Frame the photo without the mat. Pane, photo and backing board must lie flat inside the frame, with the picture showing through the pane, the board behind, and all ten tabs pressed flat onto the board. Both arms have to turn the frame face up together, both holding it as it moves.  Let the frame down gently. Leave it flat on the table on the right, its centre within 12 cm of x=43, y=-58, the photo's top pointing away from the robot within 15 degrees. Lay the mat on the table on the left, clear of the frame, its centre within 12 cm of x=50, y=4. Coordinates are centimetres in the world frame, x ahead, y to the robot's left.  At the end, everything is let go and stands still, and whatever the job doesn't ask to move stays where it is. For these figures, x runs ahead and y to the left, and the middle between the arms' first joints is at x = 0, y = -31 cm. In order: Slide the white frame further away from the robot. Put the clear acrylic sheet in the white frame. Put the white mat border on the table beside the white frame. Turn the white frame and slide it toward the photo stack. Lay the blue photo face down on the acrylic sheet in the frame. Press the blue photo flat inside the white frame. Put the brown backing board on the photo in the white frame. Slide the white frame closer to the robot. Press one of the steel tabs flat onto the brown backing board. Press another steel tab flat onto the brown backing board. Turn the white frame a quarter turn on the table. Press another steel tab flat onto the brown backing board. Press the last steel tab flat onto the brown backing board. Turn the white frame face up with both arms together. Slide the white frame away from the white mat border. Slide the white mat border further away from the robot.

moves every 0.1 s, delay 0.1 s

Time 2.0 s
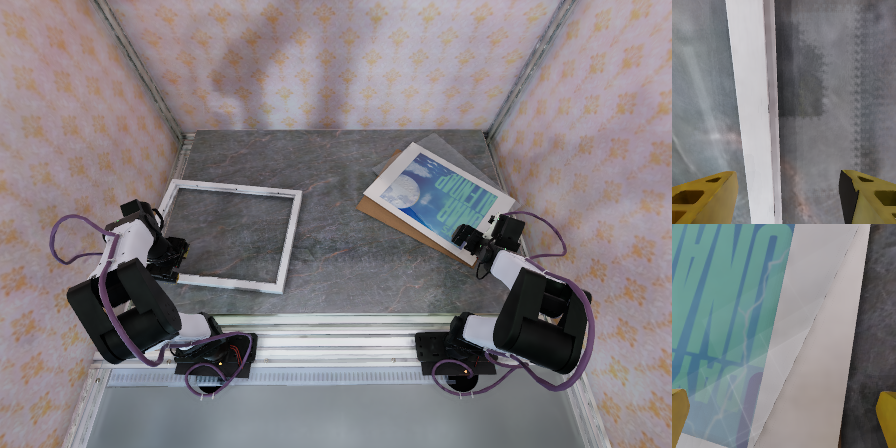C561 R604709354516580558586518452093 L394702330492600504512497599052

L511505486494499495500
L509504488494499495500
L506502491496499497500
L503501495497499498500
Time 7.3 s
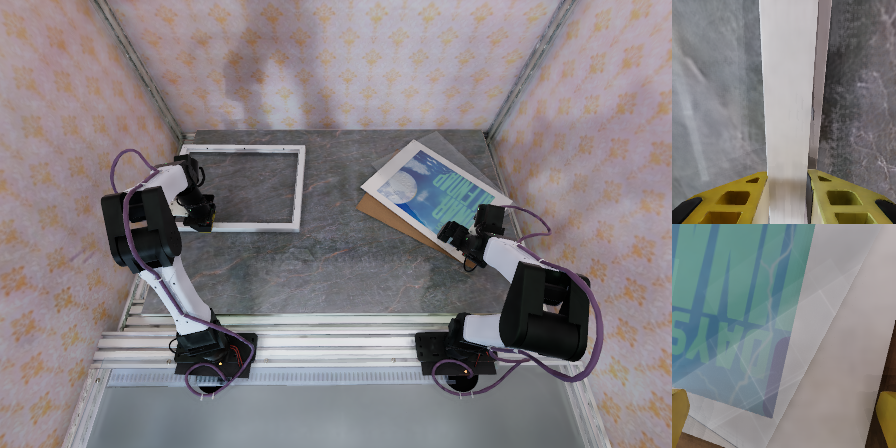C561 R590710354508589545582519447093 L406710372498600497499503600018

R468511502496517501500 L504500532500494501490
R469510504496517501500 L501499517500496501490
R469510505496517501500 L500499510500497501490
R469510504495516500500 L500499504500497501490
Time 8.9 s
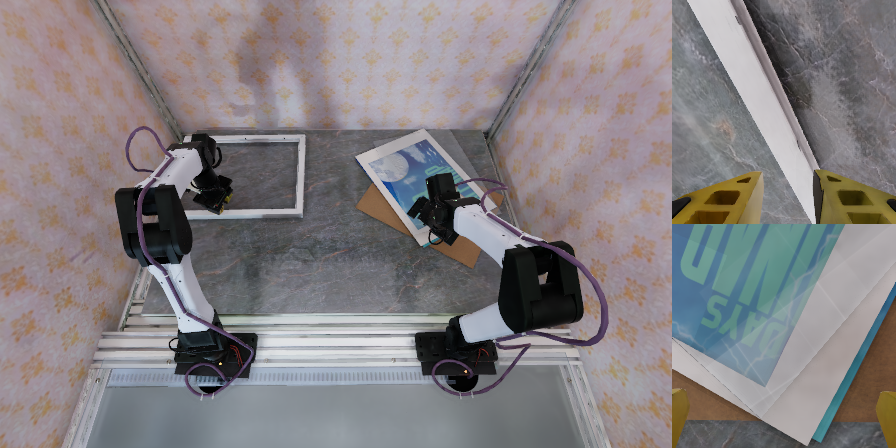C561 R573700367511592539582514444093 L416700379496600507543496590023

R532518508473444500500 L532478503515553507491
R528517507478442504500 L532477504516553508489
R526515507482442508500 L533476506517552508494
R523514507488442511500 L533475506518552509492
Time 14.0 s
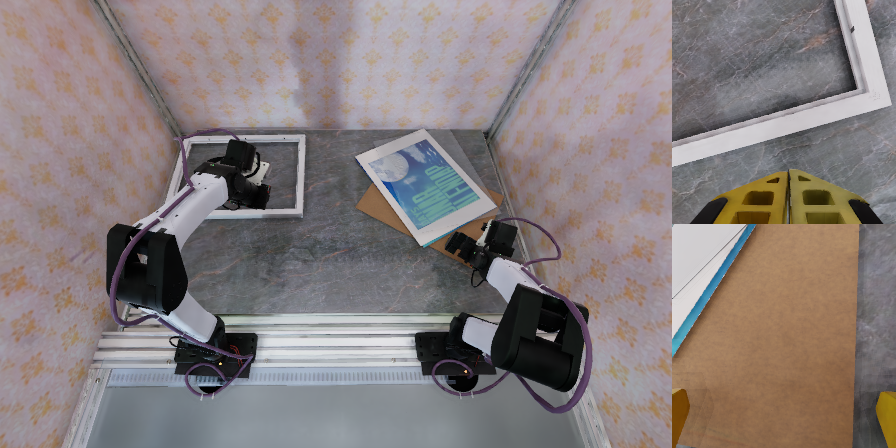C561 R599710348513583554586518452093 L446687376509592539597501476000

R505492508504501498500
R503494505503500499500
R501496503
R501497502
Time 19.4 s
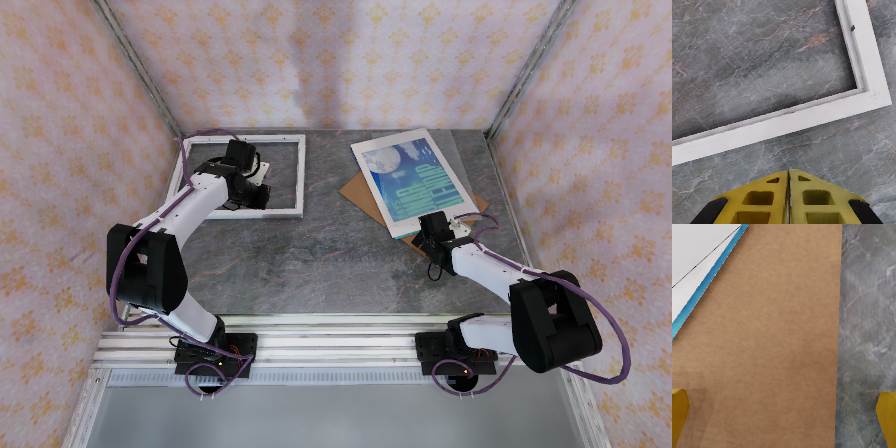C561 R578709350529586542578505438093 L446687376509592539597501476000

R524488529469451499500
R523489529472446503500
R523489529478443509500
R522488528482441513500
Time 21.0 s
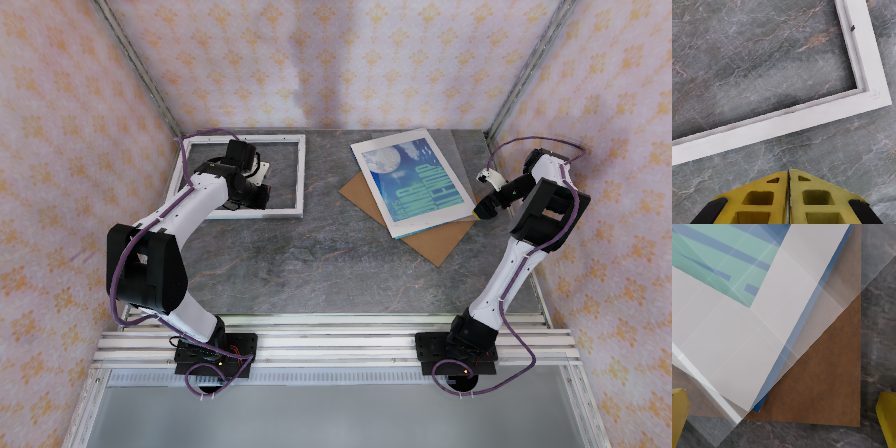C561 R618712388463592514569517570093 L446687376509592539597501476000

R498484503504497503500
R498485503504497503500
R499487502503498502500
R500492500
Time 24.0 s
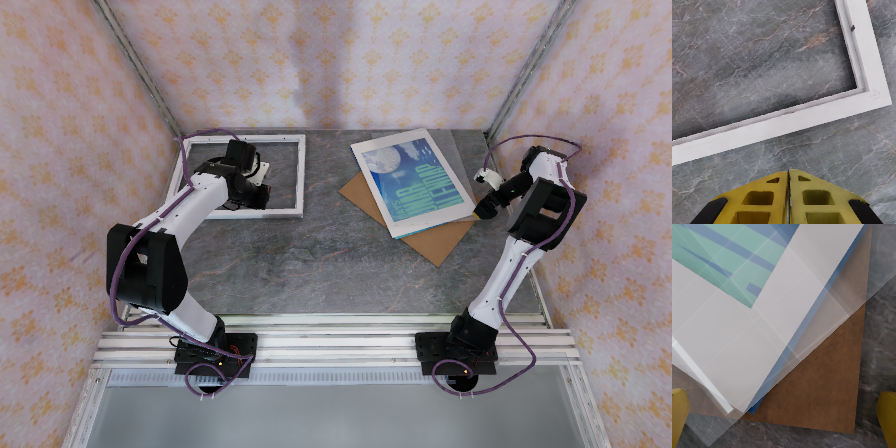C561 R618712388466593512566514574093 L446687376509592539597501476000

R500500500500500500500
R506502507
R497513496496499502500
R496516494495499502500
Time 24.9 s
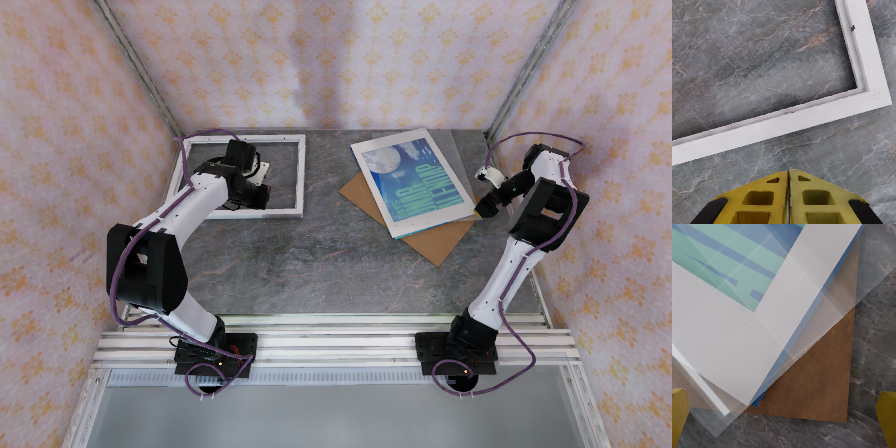C561 R618710388466593513565514574093 L446687376509592539597501476000

R494517498496497506500
R497518499498498504500
R496518496498499504500
R495519496498499504500
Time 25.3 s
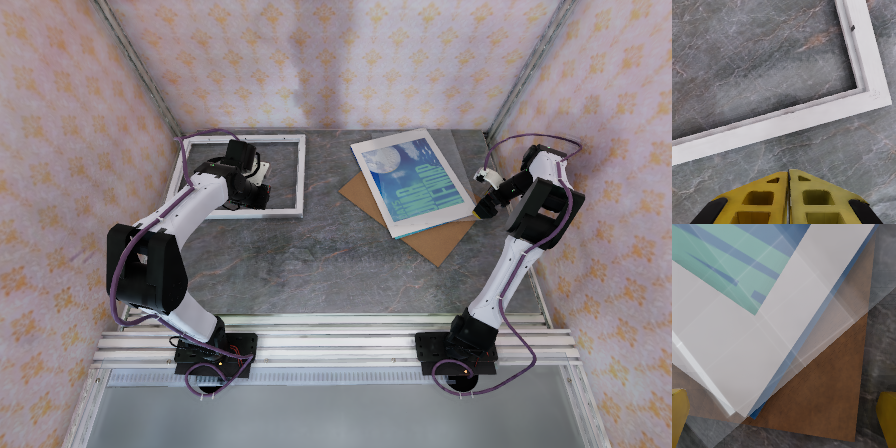C561 R618712389463592510564517575093 L446687376509592539597501476000

R495521495497499504500
R495523494497499503500
R495523494496499503500
R495522494496499503500
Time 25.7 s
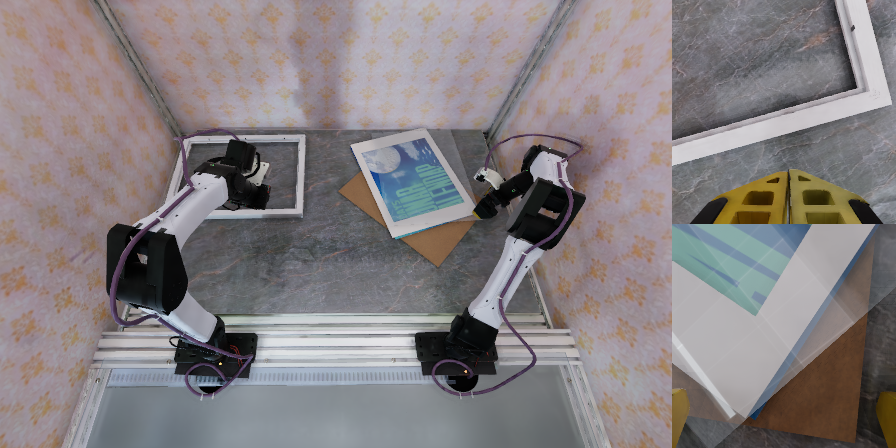C561 R618712389462592511564518575093 L446687376509592539597501476000

R495522494496498502500
R495522494496498502500
R495523494496498502500
R496522494496499502500
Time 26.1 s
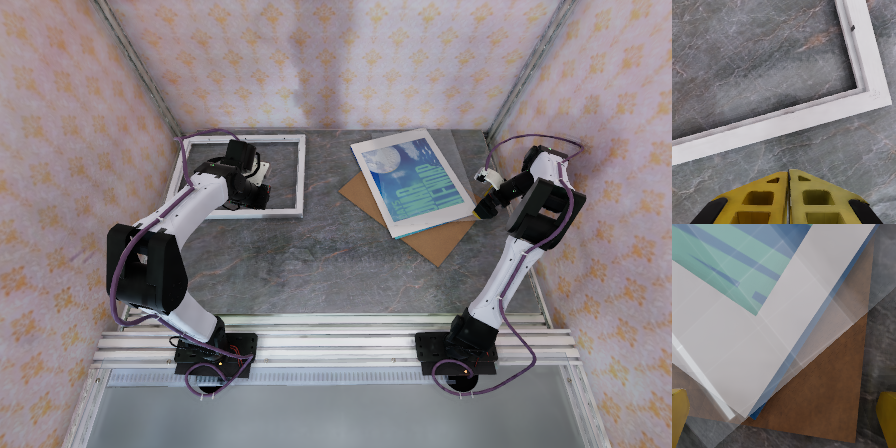C561 R618712389461591511563517575093 L446687376509592539597501476000

R497522494495499502500
R498522493495500501500
R498522493495499501500
R497522493495499501500
R497522493495499501500
R498522493495499501500
R498522493495499501500
R500500500500500500500
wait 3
R499504500500500499500
R499508500501501498500
R499509499
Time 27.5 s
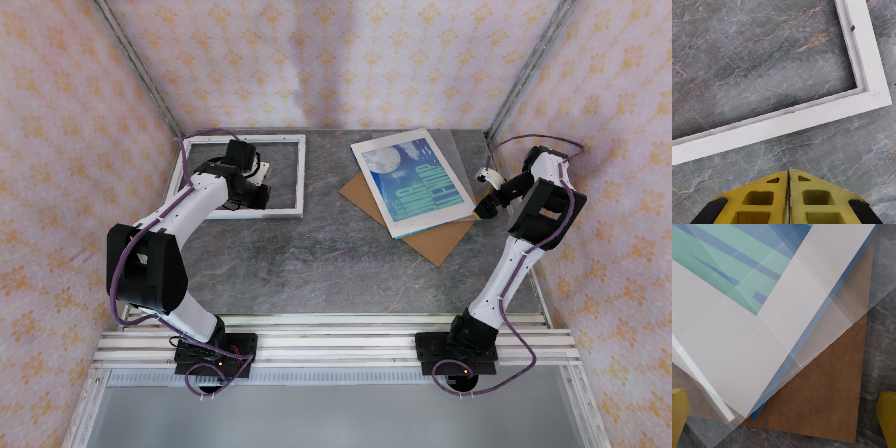C561 R618712389461591512563517576093 L446687376509592539597501476000

R498511498501502498500
R495511494501505499500
R491512490501509499500
R484513479499513500500
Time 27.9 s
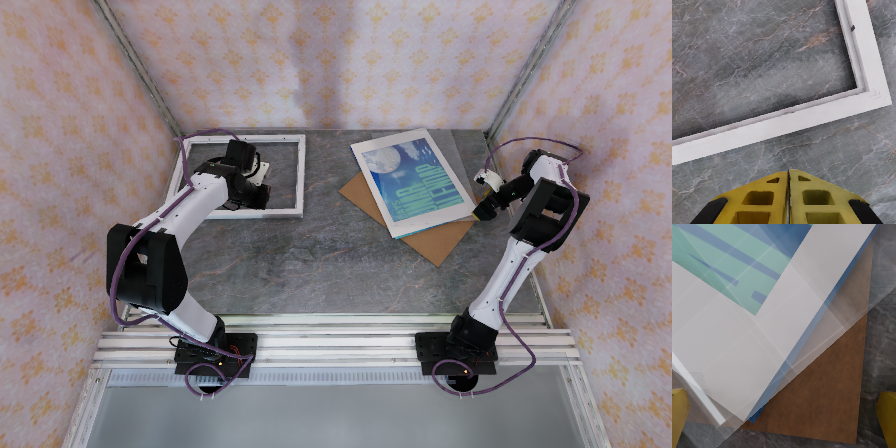C561 R617713388463591517564512576093 L446687376509592539597501476000

R478513470497515502500
R473512465496516502500
R471512464495516502500
R468512464494516502500
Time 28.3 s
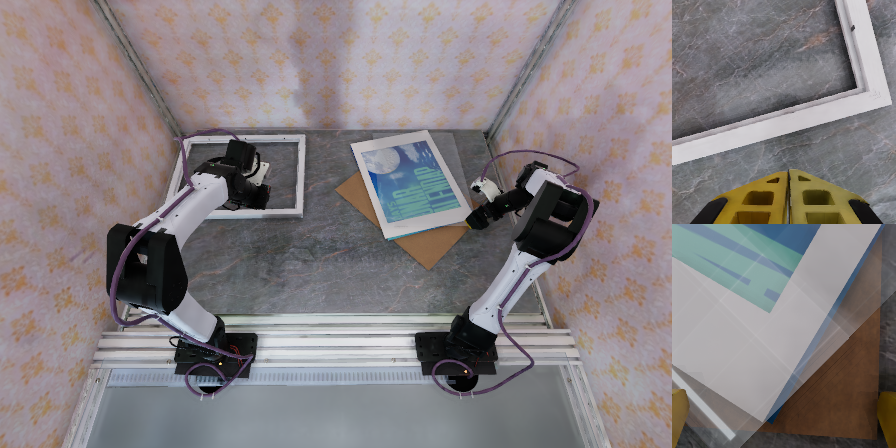C561 R611713380465590525573510567093 L446687376509592539597501476000

R466511464494516502500
R464511463493517502500
R463511463492517503500
R463511464492518503500
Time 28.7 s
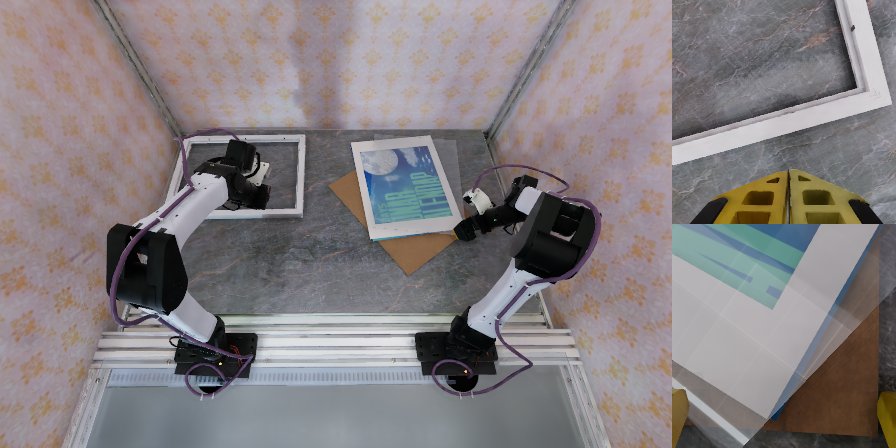C561 R601713370468590530582510557093 L446687376509592539597501476000

R462510464492518503500
R500500500500500500500
R500500500500500500500
R514502513499497500500
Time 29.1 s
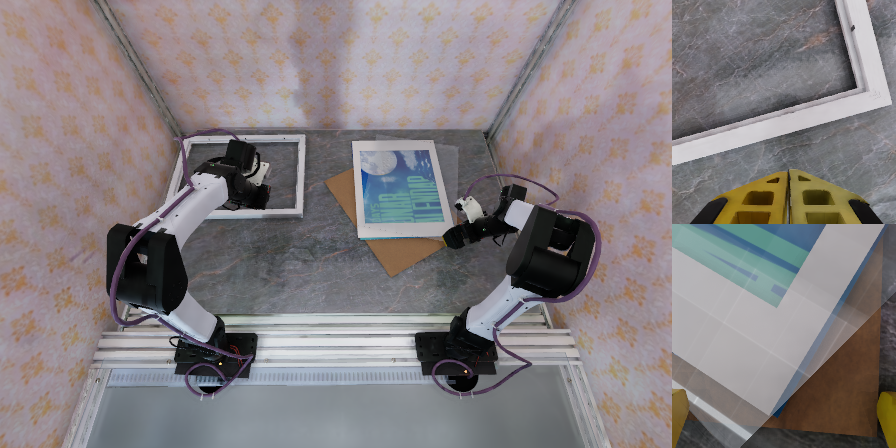C561 R595712365468590531585512552093 L446687376509592539597501476000

R509502508
R505501505
R504501503
R504502502
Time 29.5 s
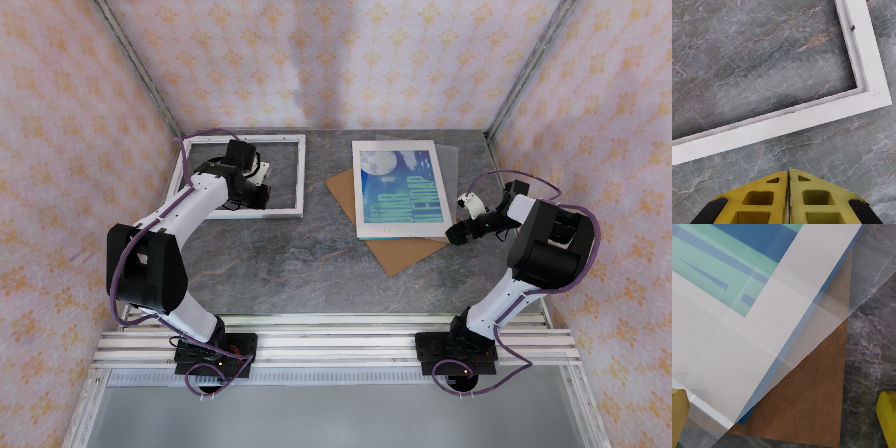C561 R596713367468589531584511554093 L446687376509592539597501476000

R504502502
R500500505502499505500
R497498507503498509500
R495500504506499510500
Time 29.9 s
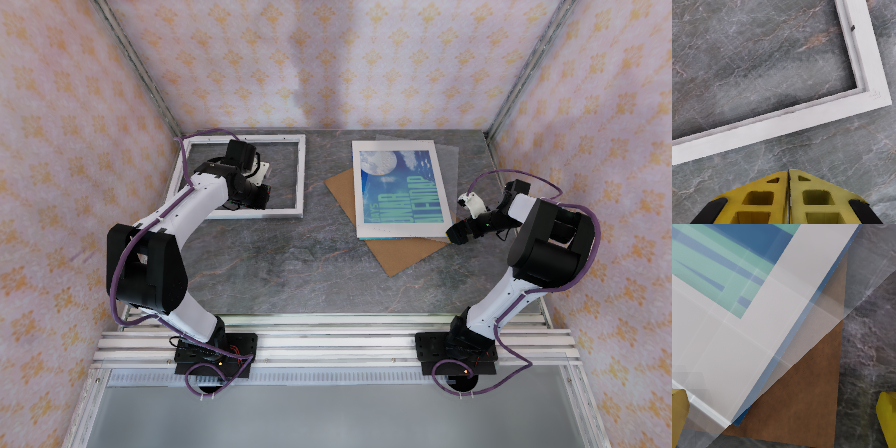C561 R597712368466589532583512554093 L446687376509592539597501476000

R494503501508500509500
R492506497506501506500
R491509494503501503500
R488509490500504501500
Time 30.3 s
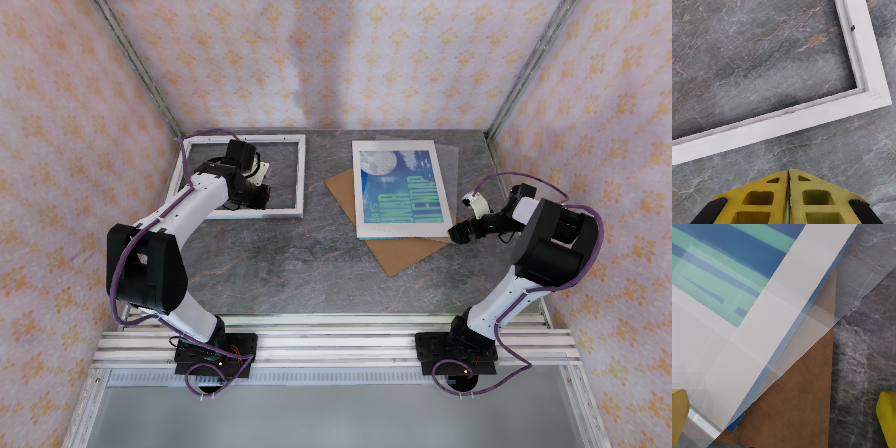C561 R597712369460583538583515554093 L446687376509592539597501476000

R486508487498506501500
R480508482497509502500
R474507478495511503500
R470507474494513503500
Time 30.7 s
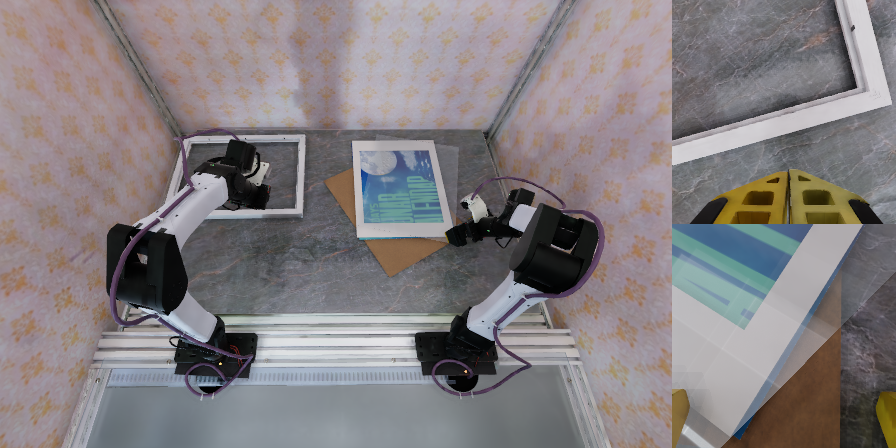C561 R595712368463582544585511552093 L446687376509592539597501476000

R469507473493514503500
R470507473493515503500
R470507473493516503500
R469507473493516504500
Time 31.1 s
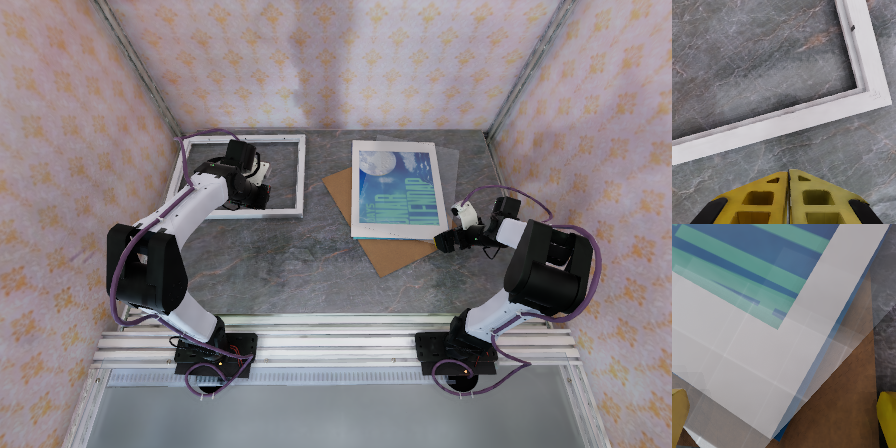C561 R587712362466582547589512544093 L446687376509592539597501476000

R469507473493516504500
R470507474494515504500
R471508475494514504500
R474508476494511503500
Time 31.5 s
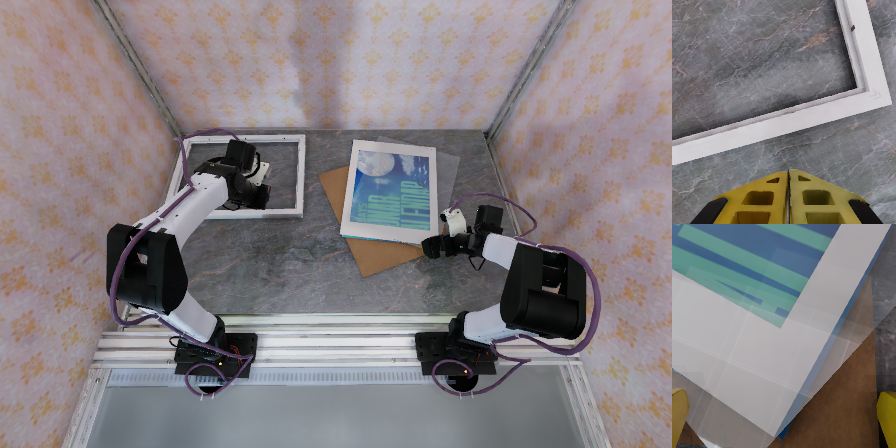C561 R577712357470582549593513535093 L446687376509592539597501476000

R476508478494509503500
R482510476492505503500
R487513473490502503500
R497497476490502503500
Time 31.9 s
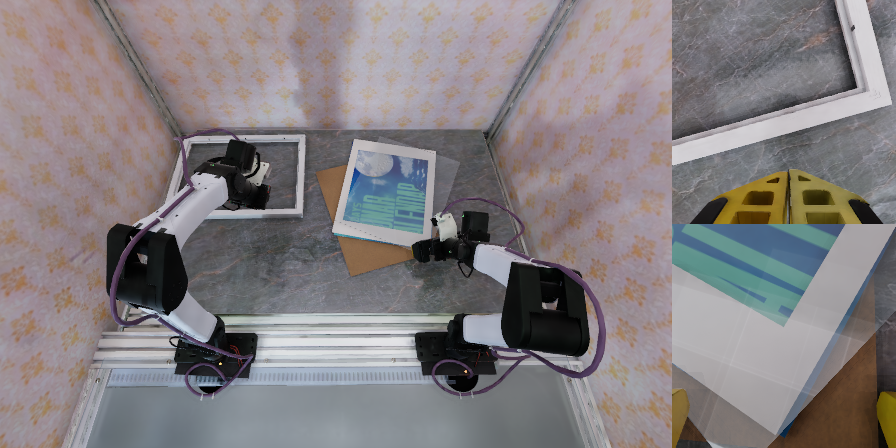C561 R571712354472582550594513531093 L446687376509592539597501476000

R504481477490502503500
R497475494493501501500
R488470518500498498500
R470474542505495494500
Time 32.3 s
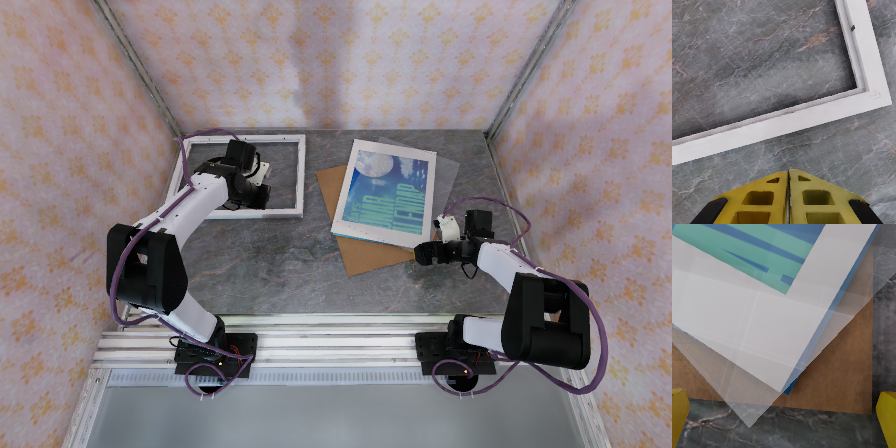C561 R571709349471586542594517529093 L446687376509592539597501476000

R459482552505496490500
R452489556505499488500
R451488560508503488500
R451486564512507489500
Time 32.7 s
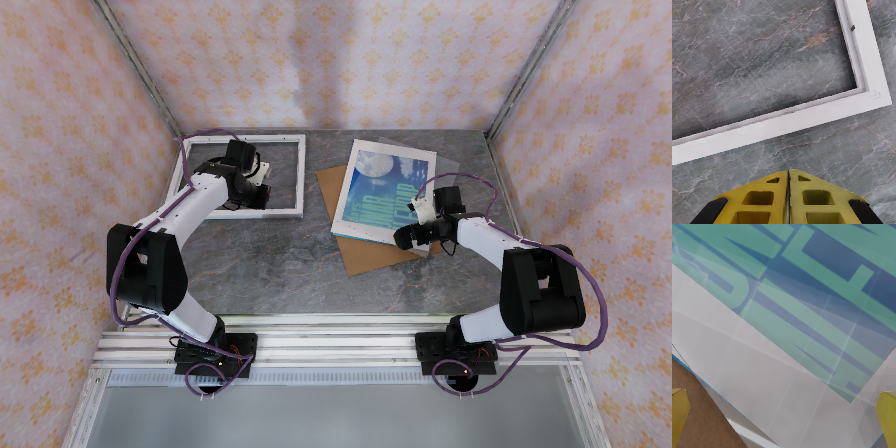C561 R555707361473589536590511542093 L446687376509592539597501476000

R450484566514510490500
R450484567517513491500
R449483567518515492500
R449483566519517493500
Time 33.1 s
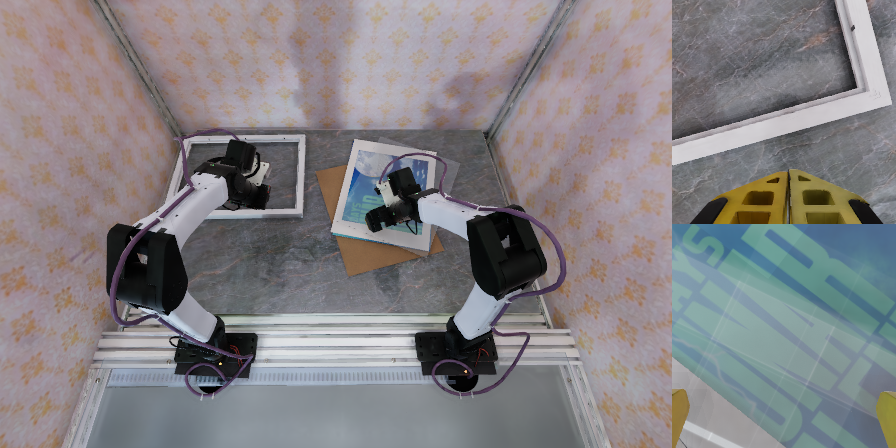C561 R537707377483590540591498542093 L446687376509592539597501476000

R448482566519518495500
R449482563519520496500
R450484559519520496500
R451488553517519497500
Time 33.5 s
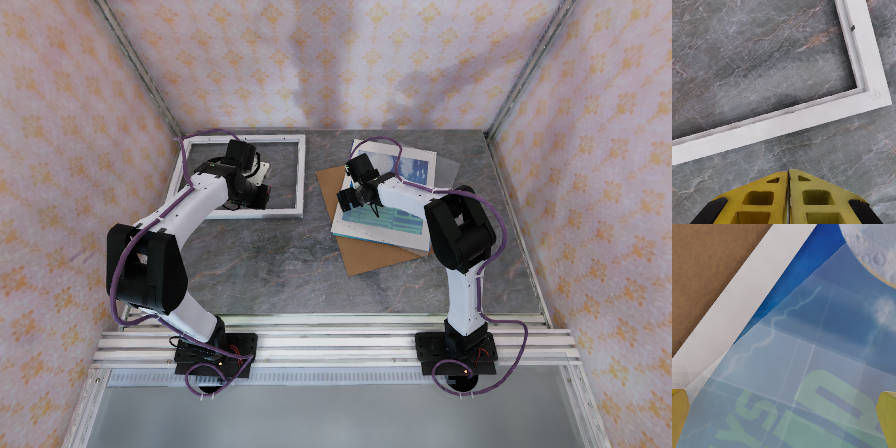C561 R517706396493584553594487532093 L446687376509592539597501476000

R451491549516518497500
R456495543513513500500
R461498539511508502500
R479497524507505501500
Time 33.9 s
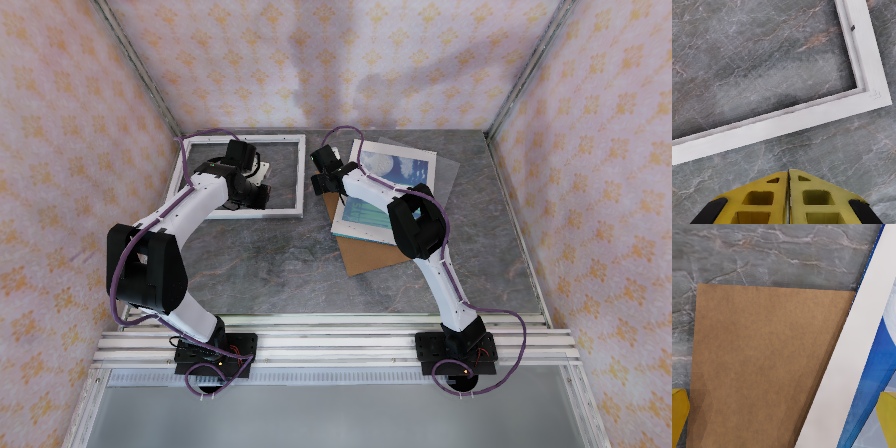C561 R499707412500577563596483522093 L446687376509592539597501476000

R492494514506505501500
R500491506505505500500
R500488506506505501500
R499487507506505501500
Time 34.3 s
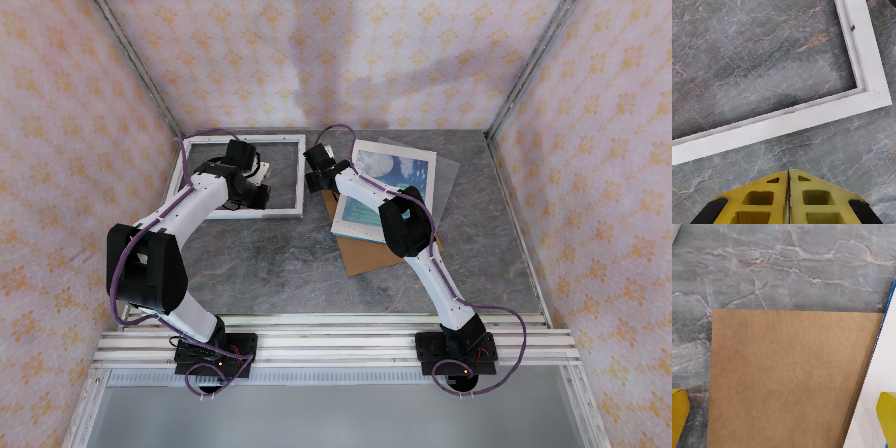C561 R496710415500577563596483521093 L446687376509592539597501476000

R498487507506505501500
R497487507506504502500
R497492504504502501500
R497497502
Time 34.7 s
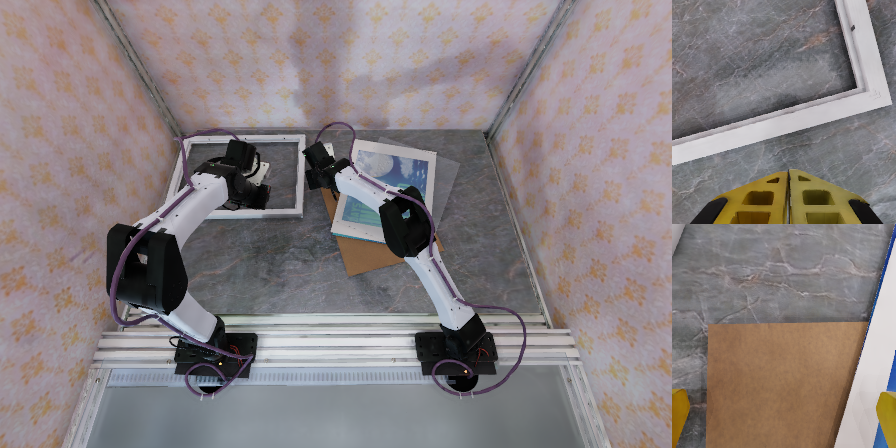C561 R496707416502575566597482517093 L446687376509592539597501476000

R497498502
R498498502
R498498503
R498499502
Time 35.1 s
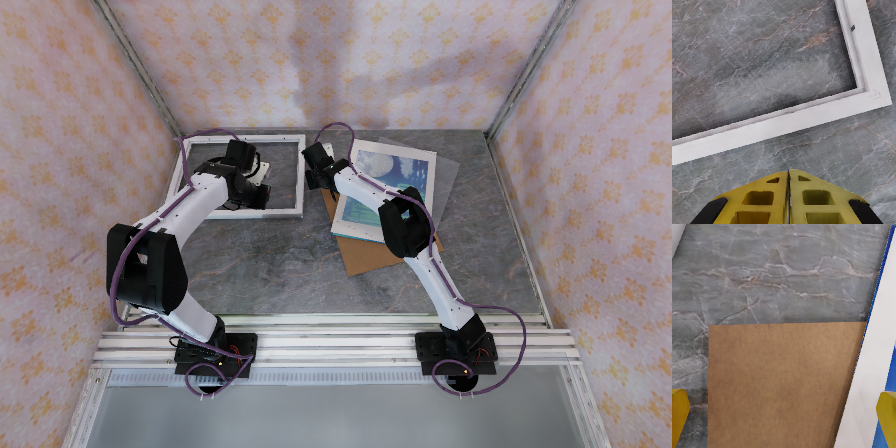C561 R496707416503575567597481516093 L446687376509592539597501476000

R498499502
hold
hold
hold
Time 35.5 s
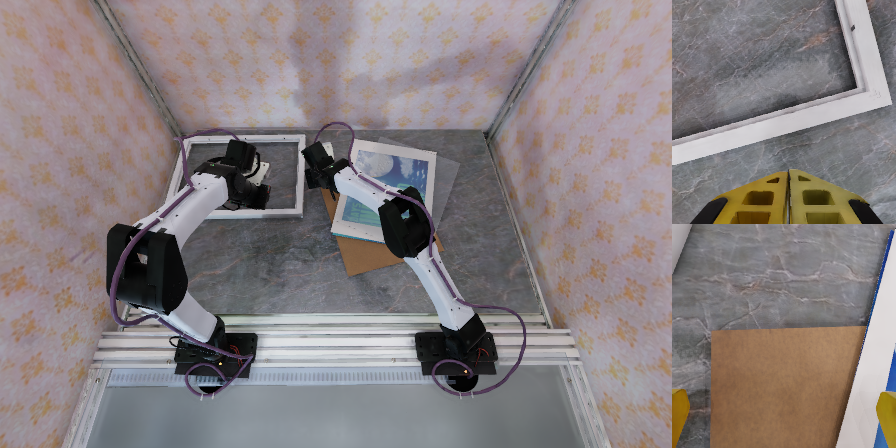C561 R496706416502574567597482516093 L446687376509592539597501476000

hold
R500502500
hold
hold
hold
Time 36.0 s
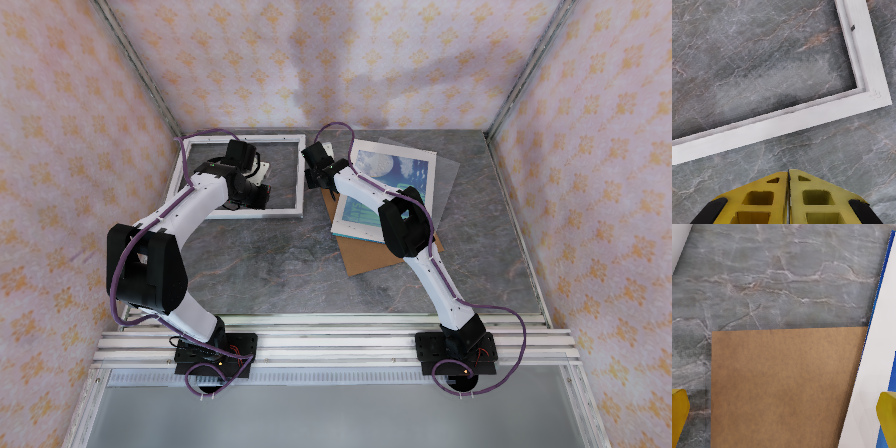C561 R495707417502574567597482516093 L446687376509592539597501476000

hold
R495507504501497501500
R489514509502494502500
R491517508501495502500
R496517505500496501500
R500511503
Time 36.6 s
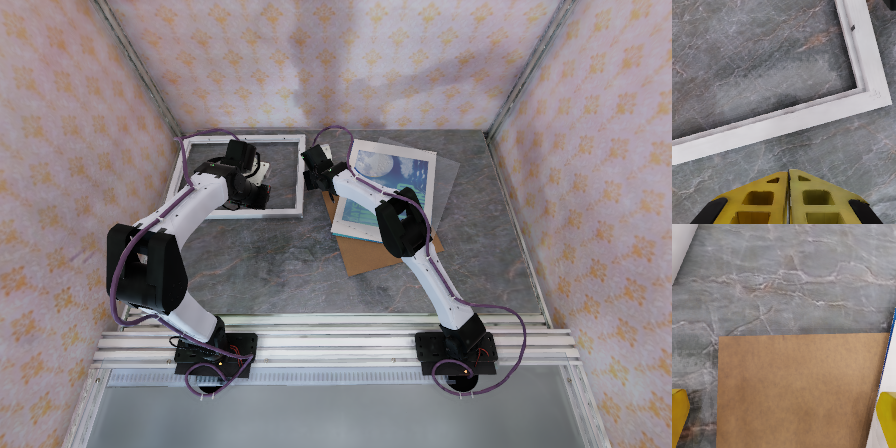C561 R494711418500573568597483518093 L446687376509592539597501476000

R500506502
R501509500
R503514497498498499500
R504515496497498498500
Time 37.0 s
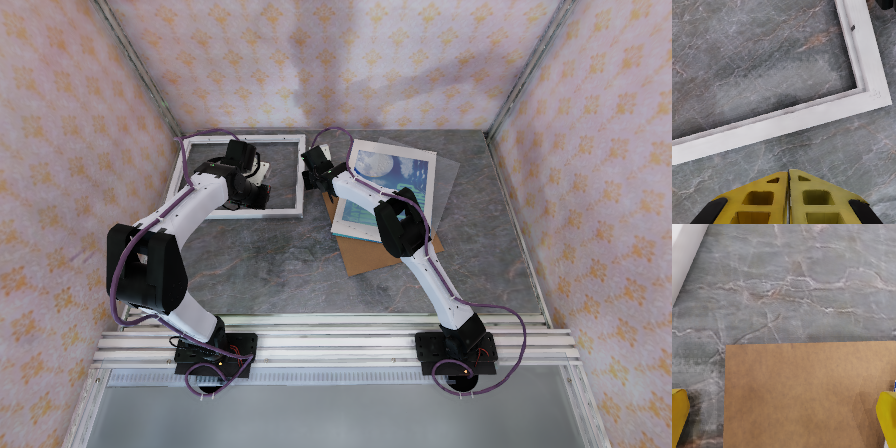C561 R492711419498572570597485519093 L446687376509592539597501476000

R504514495497498498500
R504513495497498498500
R504512495497498498500
R504511496497498498500
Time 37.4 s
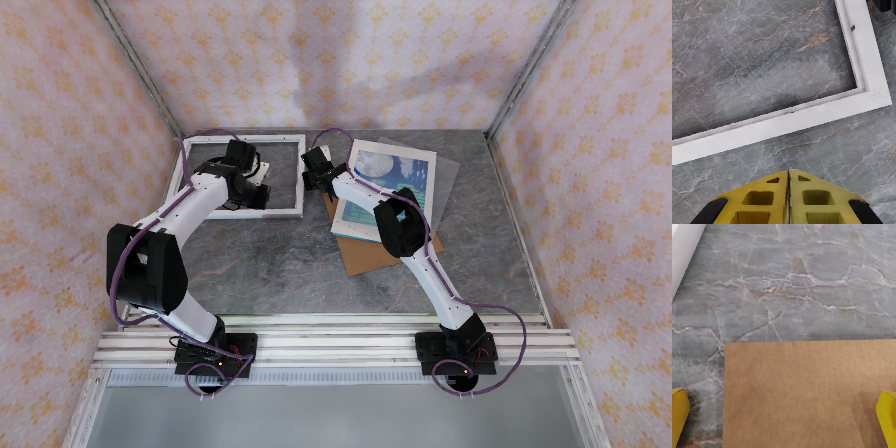C561 R492712419498572570597485519093 L446687376509592539597501476000

R504511496497498498500
R503509496497498498500
R504509496497499498500
R504509495497499497500
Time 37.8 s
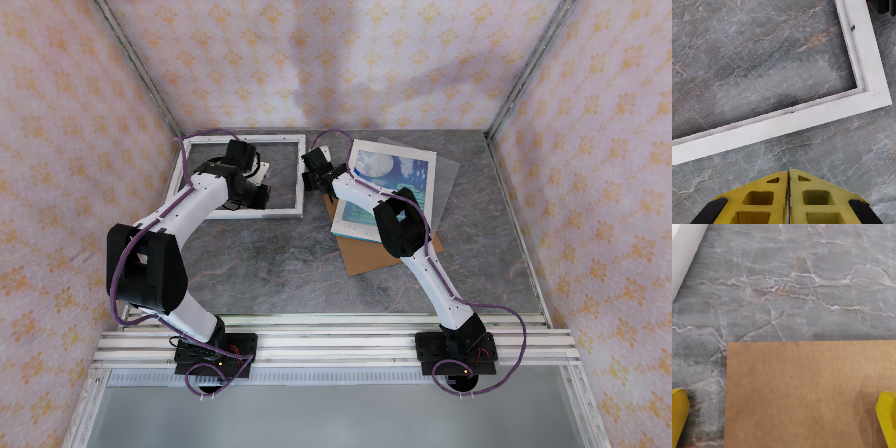C561 R492712419497571570597485520093 L446687376509592539597501476000

R505509495497499497500
R505508495497499497500
R505509494496499497500
R505508494496500497500
